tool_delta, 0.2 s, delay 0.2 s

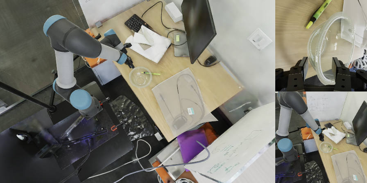R -48 1209 593, 52 64 -57, 43 -77 -48, 38. Camera 1309, 0 95 31, 100 0 0

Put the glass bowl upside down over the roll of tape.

R498497525500500499500
